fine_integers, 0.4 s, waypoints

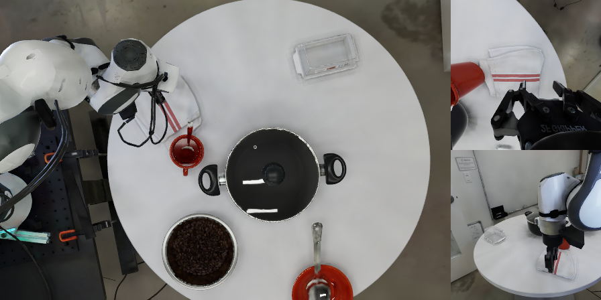R 422 229 52, -1 1 -100, -30 95 1, 68. Camera 547 -76 1386, 2 7 -100, 98 -22 1
42168,22922,5226,4833,-31001,-108,6751

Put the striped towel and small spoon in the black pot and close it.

42769,22805,1370,4878,-31025,-118,6782
